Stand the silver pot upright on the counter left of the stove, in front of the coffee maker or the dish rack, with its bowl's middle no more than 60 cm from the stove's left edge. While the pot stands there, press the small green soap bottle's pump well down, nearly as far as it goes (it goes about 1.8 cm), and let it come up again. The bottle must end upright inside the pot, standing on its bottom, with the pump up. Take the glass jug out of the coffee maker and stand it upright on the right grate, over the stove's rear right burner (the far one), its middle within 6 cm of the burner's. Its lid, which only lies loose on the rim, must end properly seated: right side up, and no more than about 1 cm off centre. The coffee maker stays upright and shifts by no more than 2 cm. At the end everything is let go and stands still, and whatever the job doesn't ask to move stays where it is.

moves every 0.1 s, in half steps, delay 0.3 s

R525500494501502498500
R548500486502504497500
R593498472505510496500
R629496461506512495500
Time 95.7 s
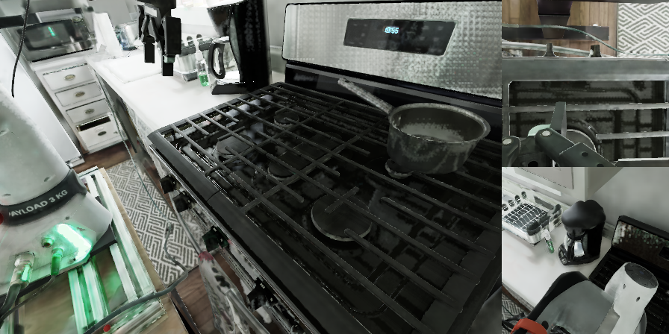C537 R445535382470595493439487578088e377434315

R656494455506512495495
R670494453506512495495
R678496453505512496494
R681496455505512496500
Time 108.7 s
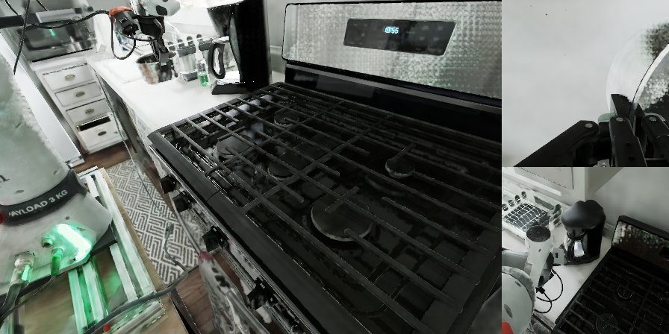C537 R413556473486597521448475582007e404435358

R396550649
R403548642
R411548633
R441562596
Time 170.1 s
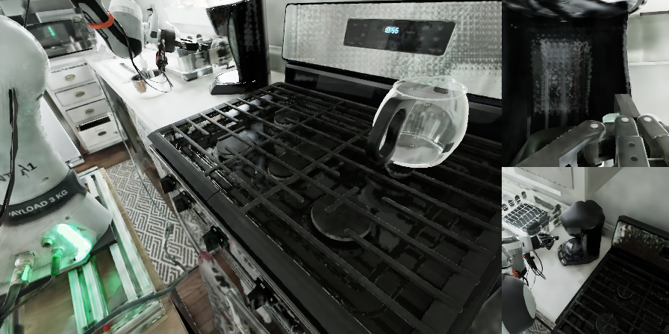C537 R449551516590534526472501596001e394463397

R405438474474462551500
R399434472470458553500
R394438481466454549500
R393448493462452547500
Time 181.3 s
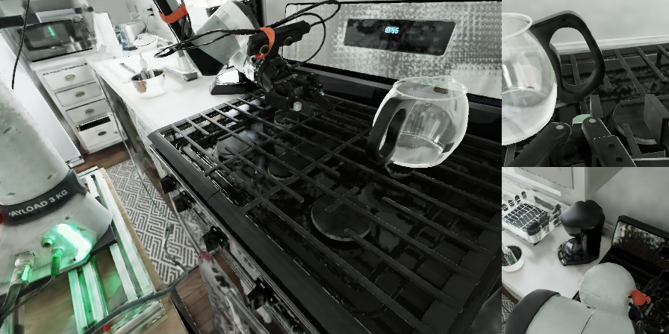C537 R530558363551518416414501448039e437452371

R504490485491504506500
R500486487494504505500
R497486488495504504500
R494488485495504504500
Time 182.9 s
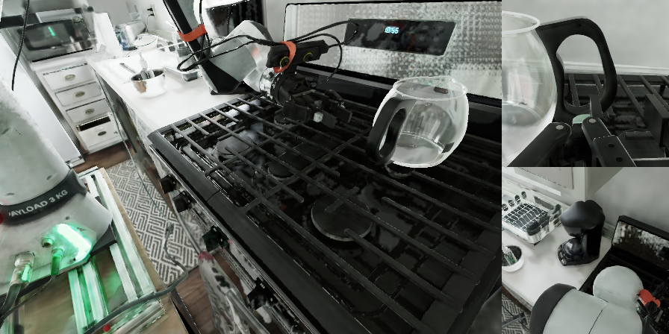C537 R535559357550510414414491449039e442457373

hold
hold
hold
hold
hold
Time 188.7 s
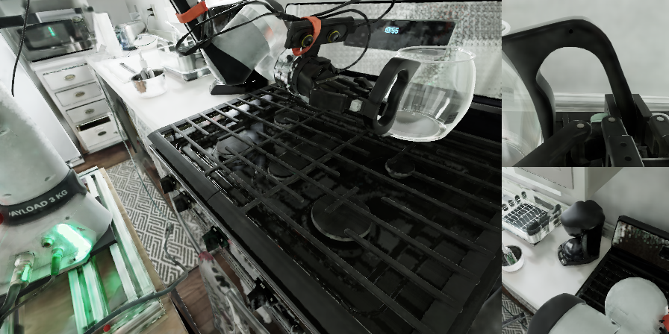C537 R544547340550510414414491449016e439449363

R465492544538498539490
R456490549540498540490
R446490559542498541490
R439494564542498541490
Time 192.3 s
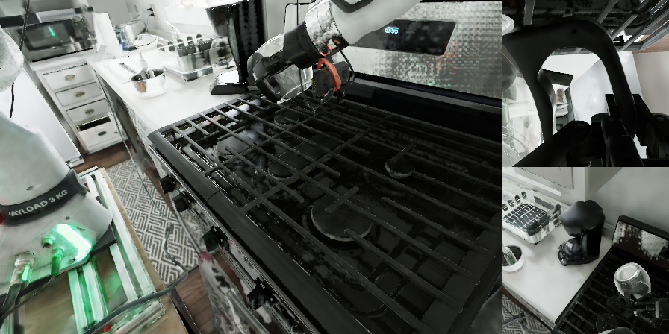C537 R494549396425546546442486420016e450451343

R534514491553512530490
R533512490554512528490
R531498488554512528490
R530484487554514528490
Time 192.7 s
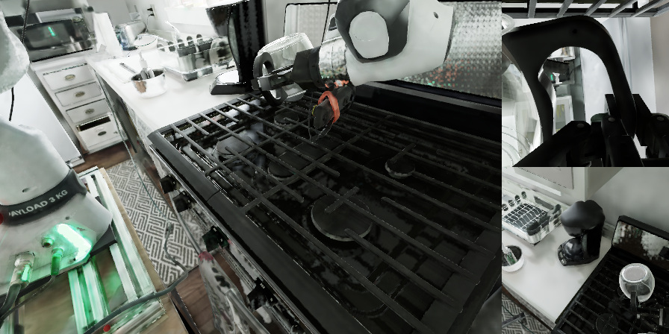C537 R496550395422522559439495421016e459461339

R528470489550514523490
R527460488547512520490e534560445
R522472491533508512490e522544457
R518484493522506507490
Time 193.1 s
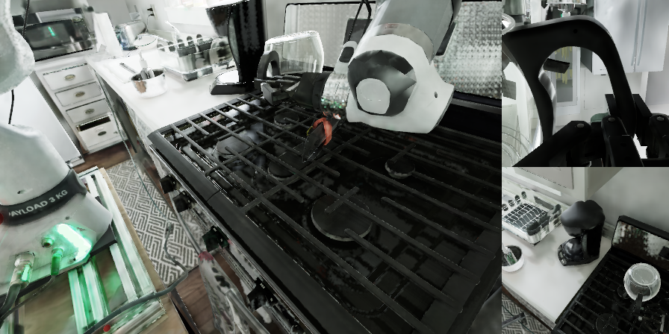C537 R497548393425495567433504426016e466469333

R516496495513504502490
R514502498509502502490
R513506500507500500490
R513506500507502500490
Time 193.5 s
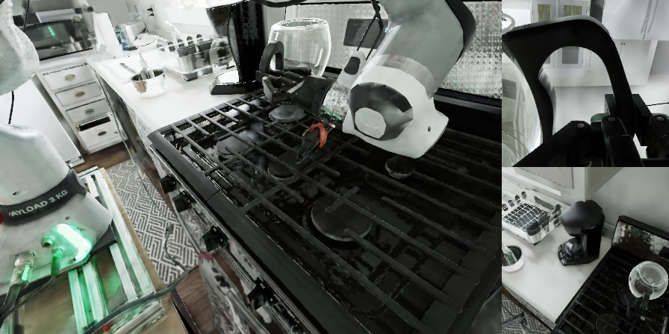C537 R499543392428484568431509429016e468473328

R511508498506502502490
R508508496
R505506496
R502502497
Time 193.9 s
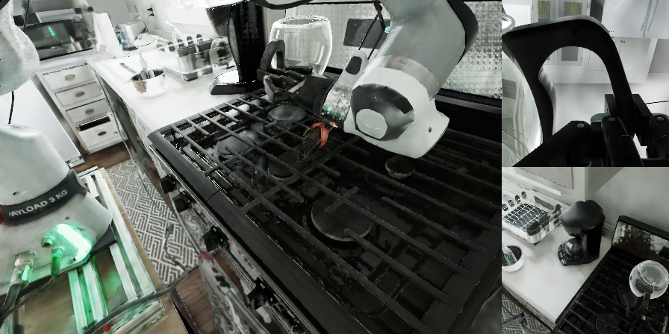C537 R499543393428482567431511429016e469474328

hold
R499496502
R499496502
R499496502
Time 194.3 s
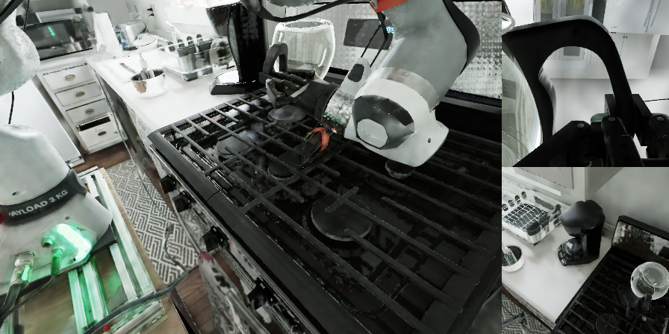C537 R500545392429480568430511430016e470476327

hold
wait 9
R497500500
R496502499
R496502499
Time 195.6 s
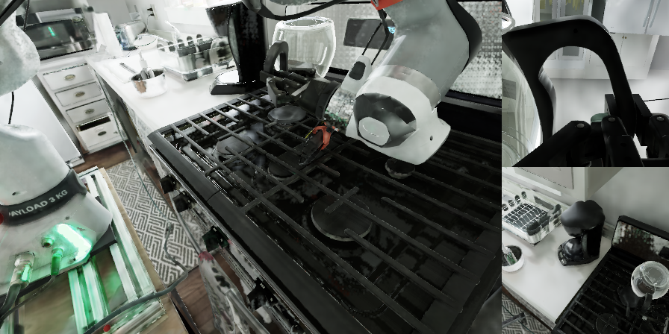C537 R500544392429481567430511429016e470476327

R496502499
R497502500
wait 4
R497502508489498492490
R494504511477498488490
R490506520458496476490
R485504524444494468490
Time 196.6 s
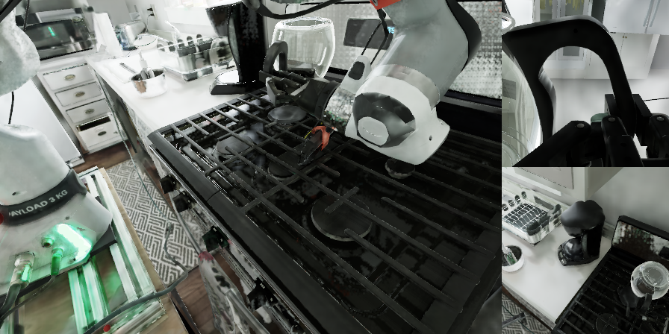C537 R500544392429481568430511429016e469474328

R480502527436492462490
R476498529434492461490
R472500527433494460490
R471504526433496460490
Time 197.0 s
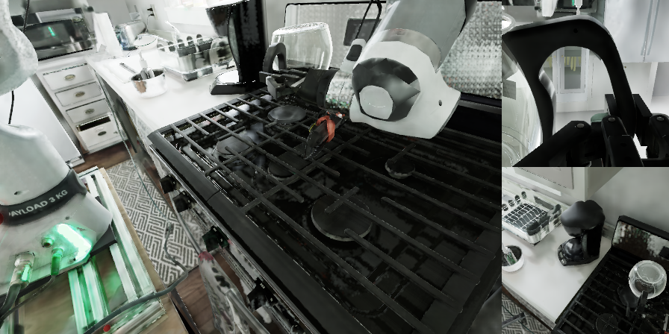C537 R500545396426505568432502426016e463466332

R473510522433496460490
R476510519434496461490
R480512517436496459490
R484512515436496459490
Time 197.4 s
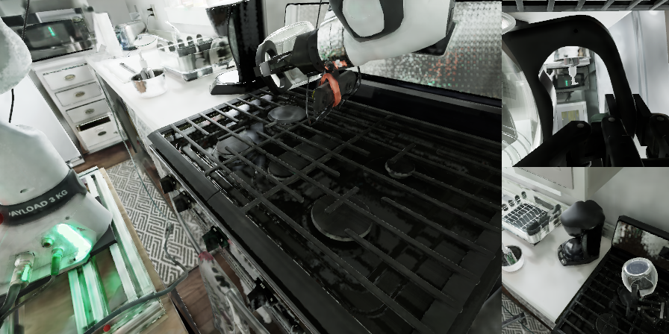C537 R497544401428541556435489425016e450451340

R491510508437496458490
R498508506438496456490
R513508492438498456490
R525506484439498454490
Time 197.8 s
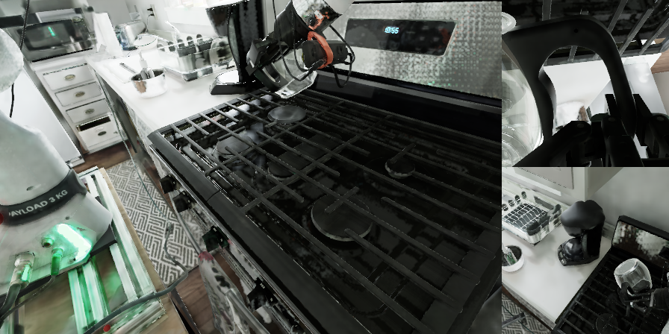C537 R492545404437570535435477428016e437442344

R544506465440498453490
R556506455440496453490
R571504446440500453490
R579504444440504453490
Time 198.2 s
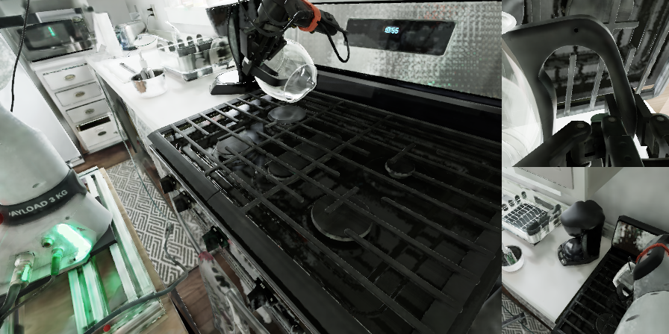C537 R492546402453588506431467435016e428438347

R590502440440508453490
R598500436440508453490
R608500433440508453490
R613502429439508454490
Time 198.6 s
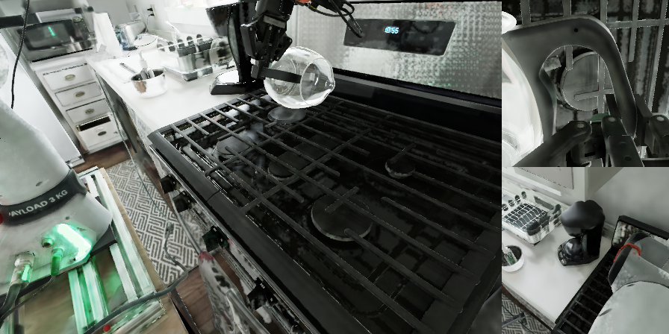C537 R499546391472593476424463447016e425437348

R618504426437508458490
R622502427436508459490
R623502429436508459490
R620502433436508459490
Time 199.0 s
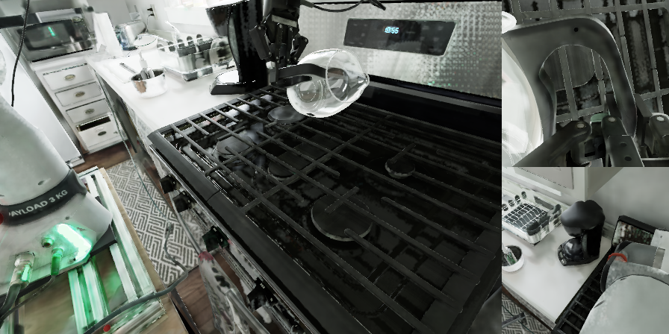C537 R510545376490585448414466461016e427439351

R616502439433508460490
R609500444433508460490
R598512459431508458490
R586524472432508457490
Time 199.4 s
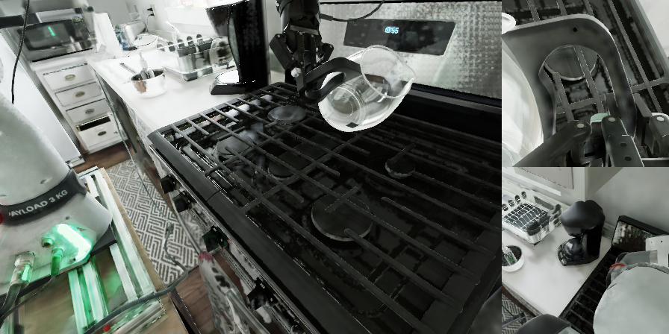C537 R522545361500564423408471475016e434444357

R576538482432508457490
R570550490434506455490
R563560500448504463490
R554566508462500471490
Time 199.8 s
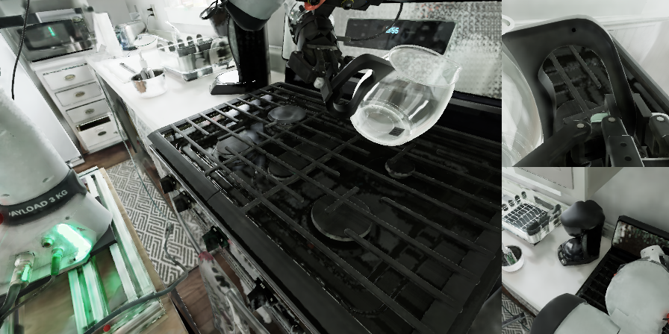C537 R530546352504536407403481489016e443455366

R546562515476498479490
R540554517484498485490
R536540519490498487490
R532532517493496490490
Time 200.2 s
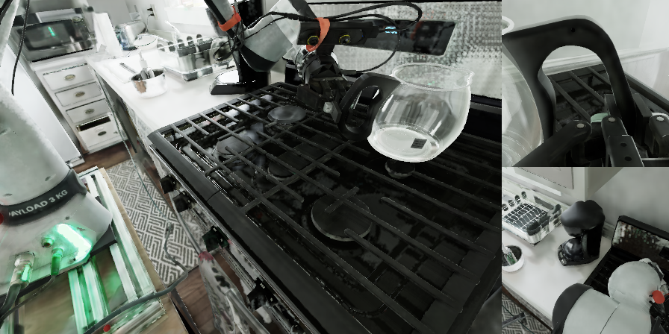C537 R534556349504515401401490494016e450467375

R530530517493496490490
R526530515494496491490
R526526515494496491490
R525524514495496494490
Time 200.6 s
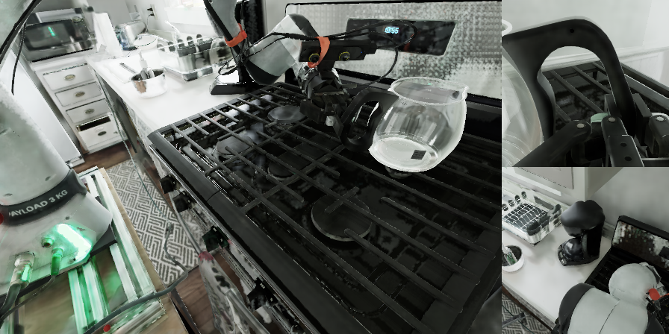C537 R535561349504513401401492494016e452473377

R525522514495496494490
R525520514495496494490
R525520514495496494490
R523520512495496494490
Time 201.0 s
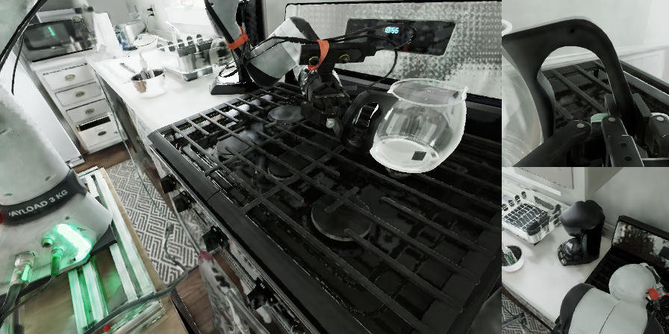C537 R535561350504513401400493495016e453474377

R522518511495496496490
R516516509
R510512507
R505508504
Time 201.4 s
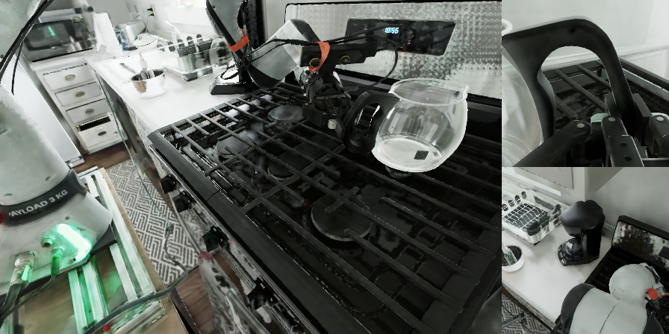C537 R537563350506511401400495494016e454476378

R502508501
R500508500
R498508499
R498508499
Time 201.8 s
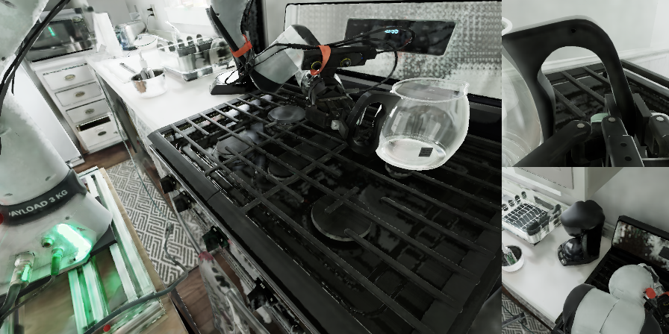C537 R538563351506509401400496493016e454479379

R498508499503500502523
R498508499503500502523
R498508499503500502523
R495502496502502501513
R495498496
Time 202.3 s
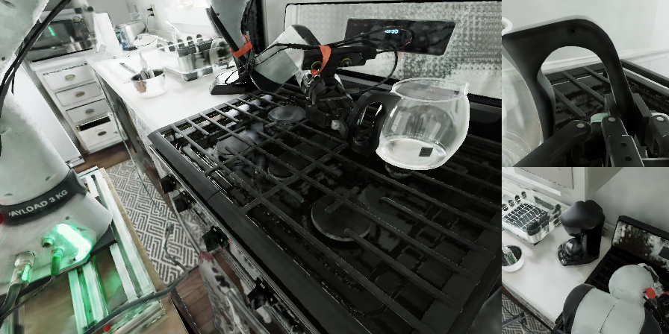C537 R539564352507510401400496493025e454479379

R495498496
R494498498
R496498499
R494496501
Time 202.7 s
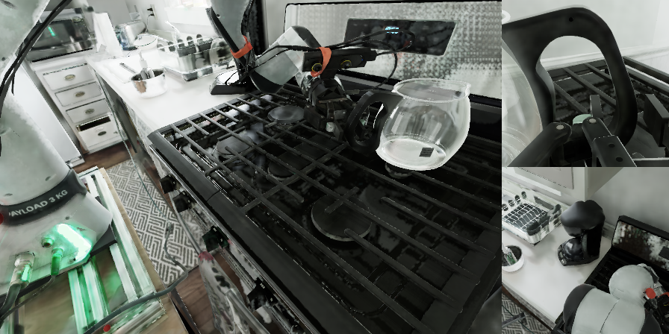C537 R539564351507510401400496493038e455479379

R496496502
R497496500
R497494500
R497490518
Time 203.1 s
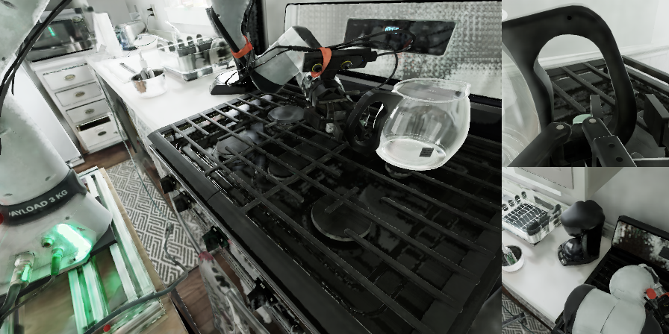C537 R538565351506511401400495493038e455479379

R496486535
R494480555
R491476568502500501500
R480474573514498501500
R470474570524496501500
R454468568542496501500
R441462566554494501500
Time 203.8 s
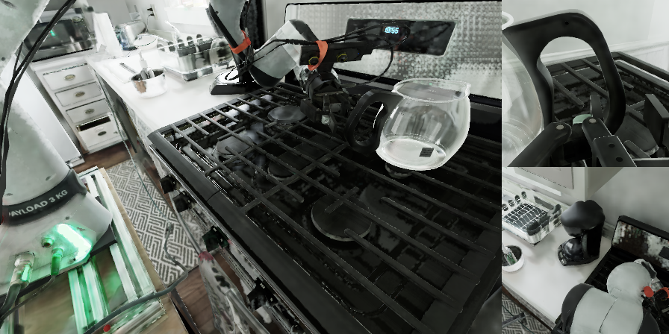C537 R537563360506514401400496493038e453477380

R429460564564494501500
R420460560570494500500
R417468560571498498500
R416476559571502498500
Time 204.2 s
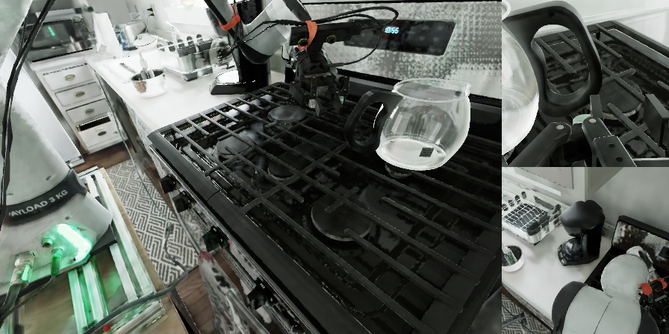C537 R531559373507537407400497491038e447467376

R418488563571506498500
R420496567570508497500
R423500570568510499500
R423502570568512499500
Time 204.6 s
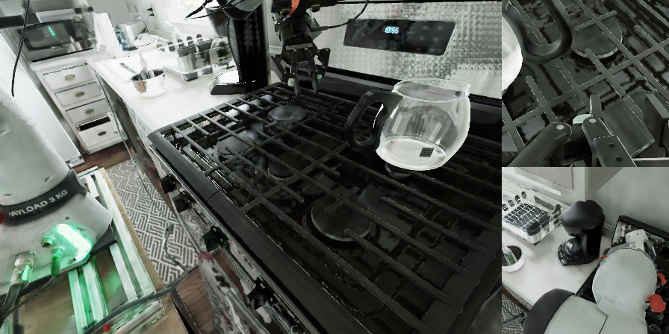C537 R521554386506569428400499491038e438451366

R424502571567512500500
R424500571567512500500
R428498566563510500500
R432498561560508500500
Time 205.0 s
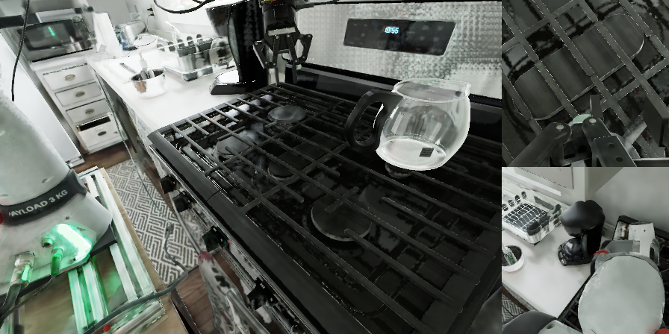C537 R511553401502591458400501498038e429441356

R442498544547506500500
R452502531538504499500
R467504510523502500500
R480508497513500500500
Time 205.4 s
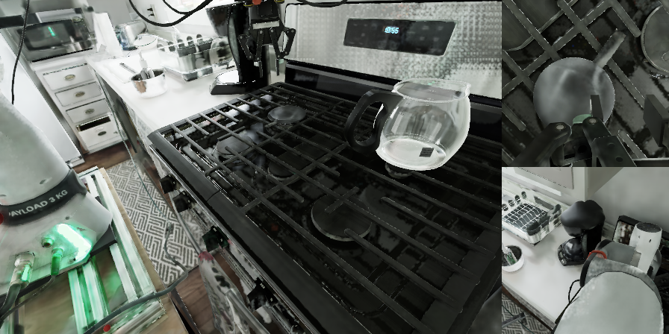C537 R503551414499599490400500505038e421436350

R488508489
R493510490
R494510491
R494510491
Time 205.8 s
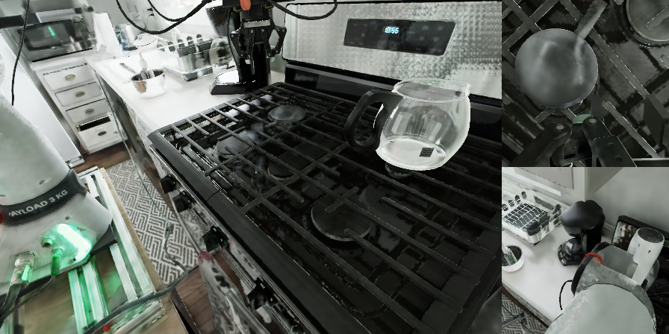C537 R499551416499600499400499507038e416434347

R494508491
R498504493
R498500496
hold
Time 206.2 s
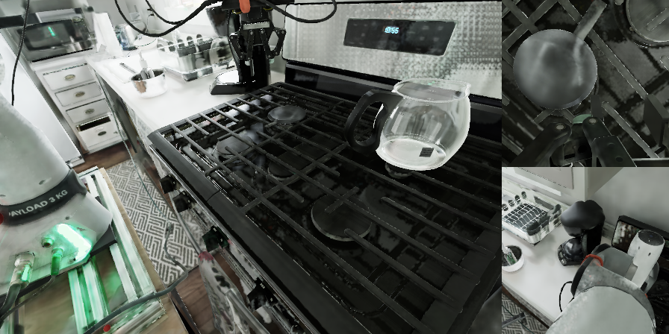C537 R499552415499600500400499506038e416434347

hold
hold
hold
hold
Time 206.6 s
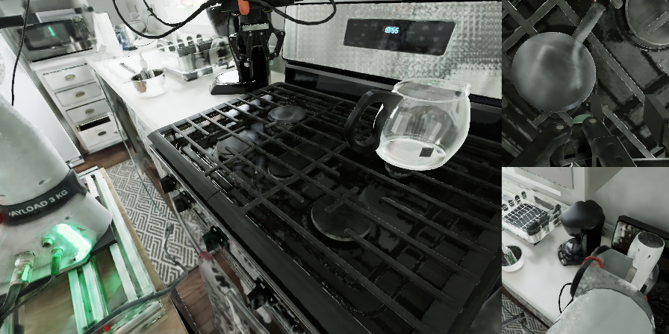C537 R498552415500600500400500505038e416434346

hold
R500512507496506485500
R496522512493510472500
R491534518488518453500
R482542524484524441500
R477542528486526439500
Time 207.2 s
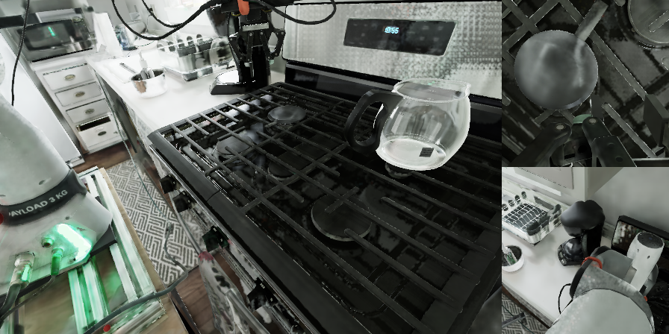C537 R500553415505600500400504507038e415434347

R479530522493520452500
R486530525494522451500
R496532525492524444500
R500540530491528436500
